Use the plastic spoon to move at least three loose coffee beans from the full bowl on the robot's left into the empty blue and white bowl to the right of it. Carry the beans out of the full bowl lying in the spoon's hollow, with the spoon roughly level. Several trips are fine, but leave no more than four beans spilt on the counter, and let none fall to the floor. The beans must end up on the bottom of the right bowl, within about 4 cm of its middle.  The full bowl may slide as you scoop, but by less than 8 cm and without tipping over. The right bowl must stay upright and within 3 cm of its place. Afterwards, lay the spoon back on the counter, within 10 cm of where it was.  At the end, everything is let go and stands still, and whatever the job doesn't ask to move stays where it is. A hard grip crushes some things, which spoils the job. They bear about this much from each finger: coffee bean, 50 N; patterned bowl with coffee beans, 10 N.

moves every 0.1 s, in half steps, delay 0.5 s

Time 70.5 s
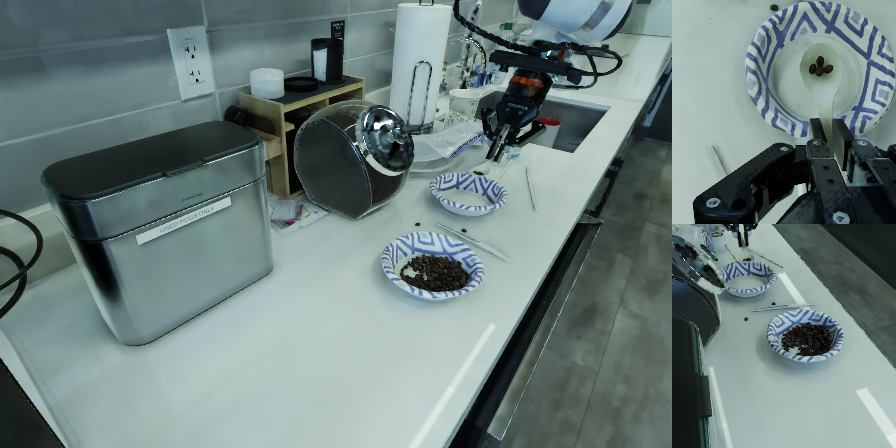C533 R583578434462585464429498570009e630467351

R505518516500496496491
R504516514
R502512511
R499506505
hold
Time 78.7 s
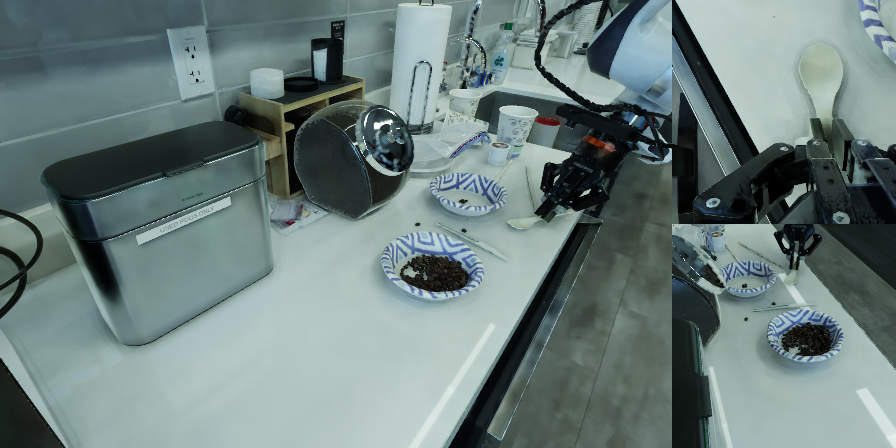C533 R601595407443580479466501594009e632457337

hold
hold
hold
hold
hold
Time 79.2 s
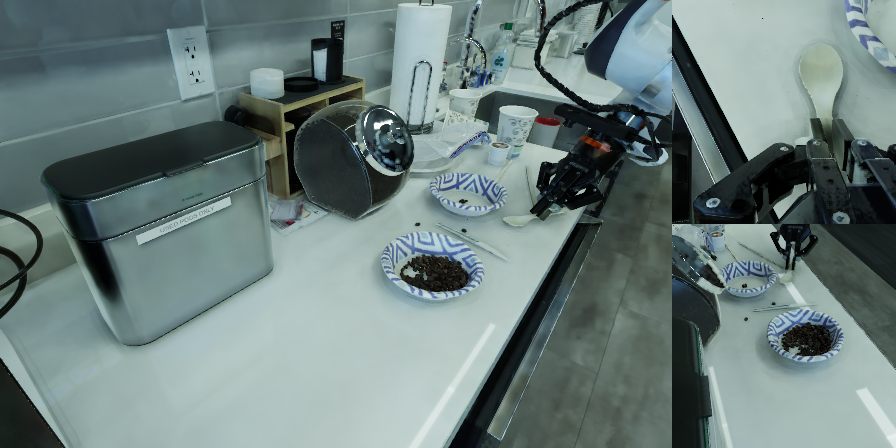C533 R600596409441577478465500594009e632458340

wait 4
R501498497502502499521
R501498497502502499521
R501498497502502499521
R501498497502502499512
hold
hold
hold
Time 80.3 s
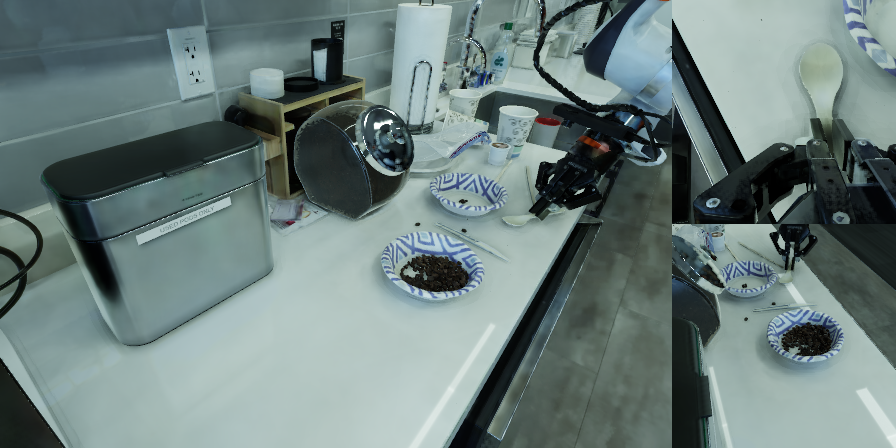C533 R599596409441577478465500594018e632458340

hold
hold
hold
hold
hold
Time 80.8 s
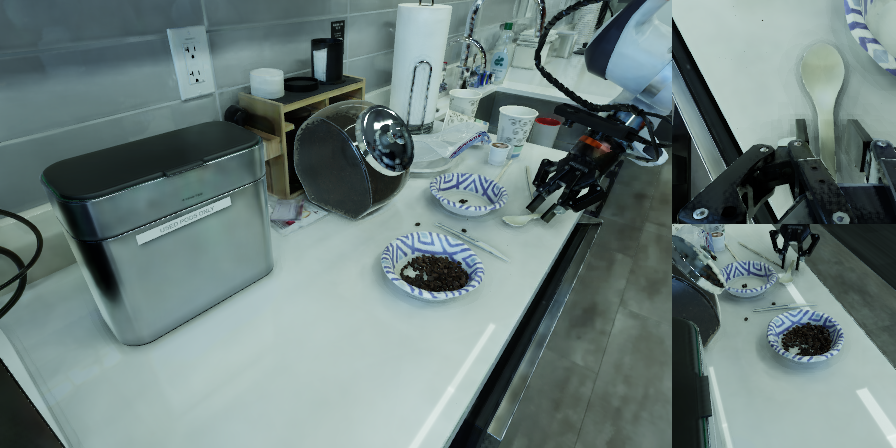C533 R600596409441578479466500594031e632458339

R498480501501498497500
R498458501502500492500
R491434496505500481500
R485418490508502470500
R478412483510502462520
R472414477511504456520
R482440478509504467518
R493466481505502481508
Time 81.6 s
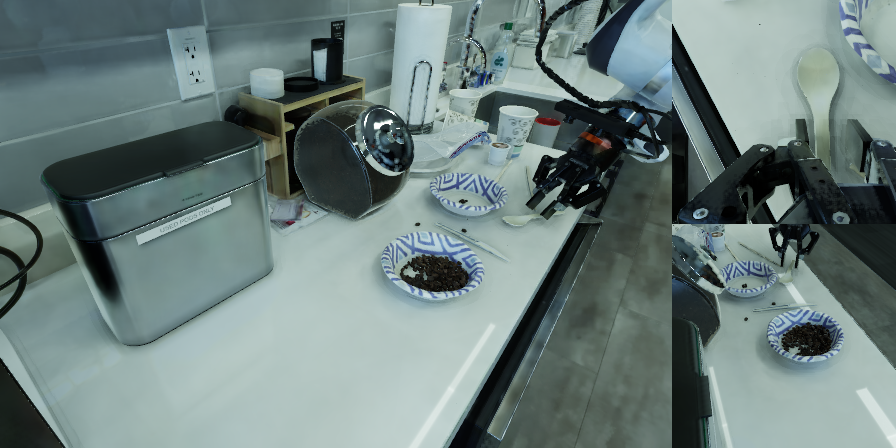C533 R599593410442579480466499594031e632457337

R509490488501502490500
R519506493498502492500
R518510499496502493500
R516506500497502495500
R514504504
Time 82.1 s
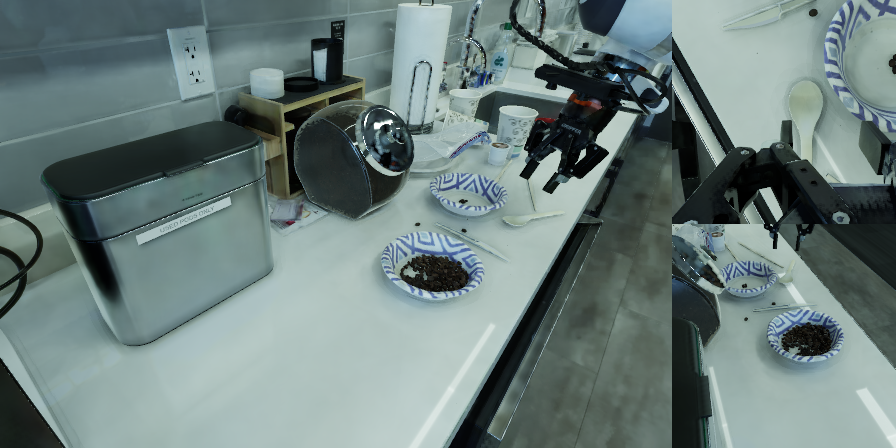C533 R593579409458590486466499594051e632450322

R509502504
R504502502
hold
hold
hold
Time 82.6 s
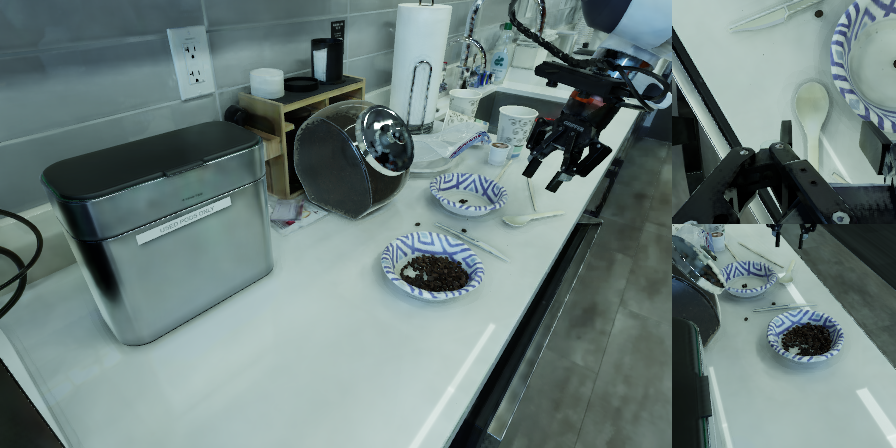C533 R594578407461591487467499594051e633449319

hold
hold
hold
hold
hold
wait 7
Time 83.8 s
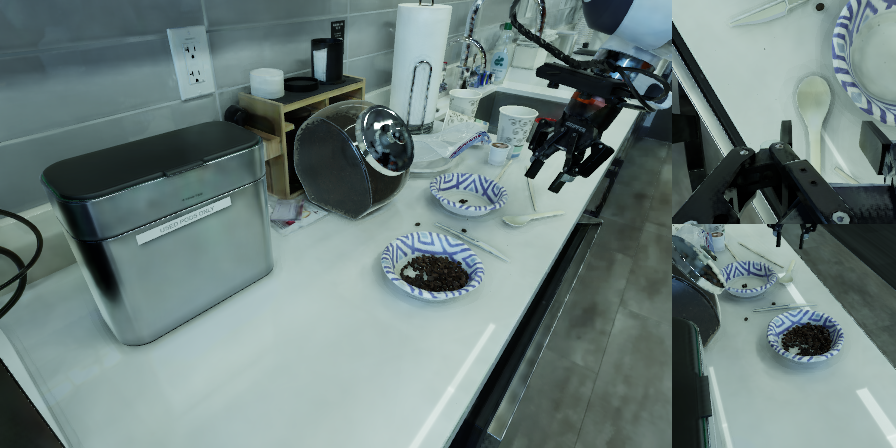C533 R595579407462591487468500595051e633449319

hold
hold
hold
hold
hold
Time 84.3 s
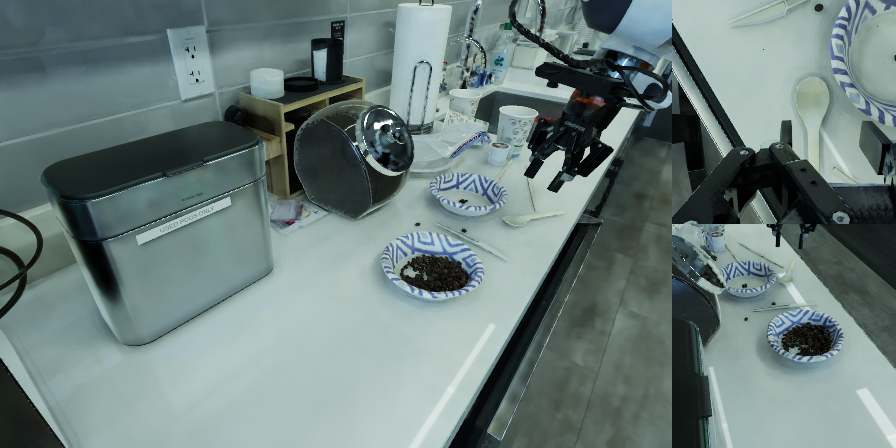C533 R595579407461591486467500595051e633449319

hold
hold
hold
hold
hold
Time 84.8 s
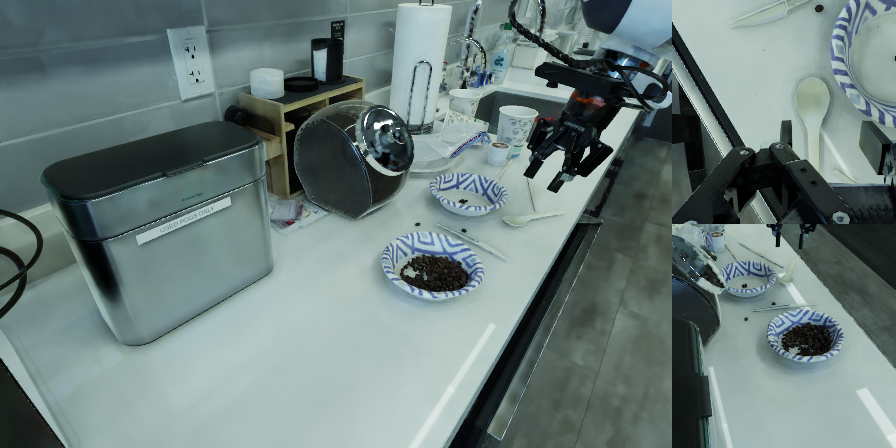C533 R595579407461591486467500595051e633449319

hold
hold
hold
hold
hold
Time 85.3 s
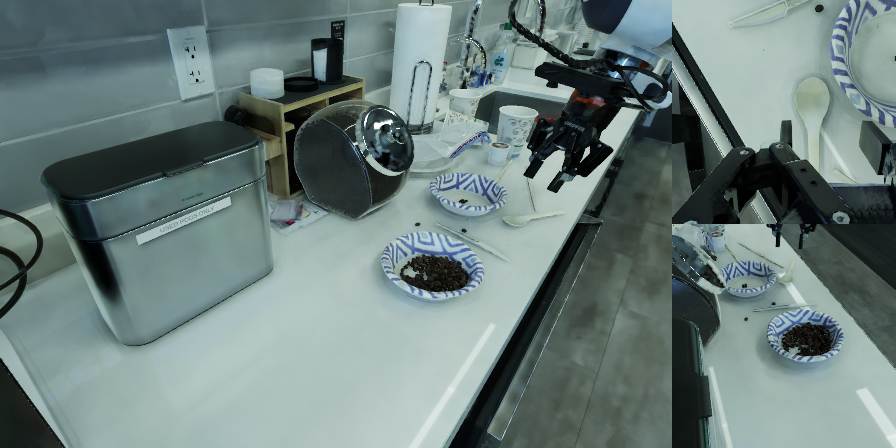C533 R595579407461591486467500595051e633449319

done
